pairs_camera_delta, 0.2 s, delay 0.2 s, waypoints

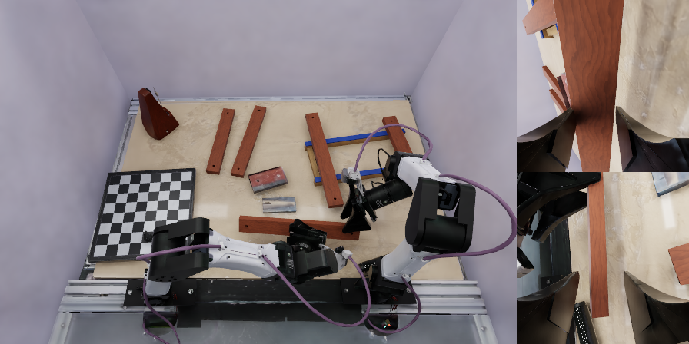R 247 141 904, -83 41 39, 13 -53 84, 57. L 119 168 917, 35 -35 87, -2 93 38, 46. Camera 963, -3 -51 -86

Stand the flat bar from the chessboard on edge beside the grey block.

R: position x=-8 y=+29 z=+12 rotation rx=-9.1 ry=-2.6 rz=-1.1 grip=-40 | L: position x=-1 y=+0 z=+0 rotation rx=-0.5 ry=-0.1 rz=+0.0 grip=-46
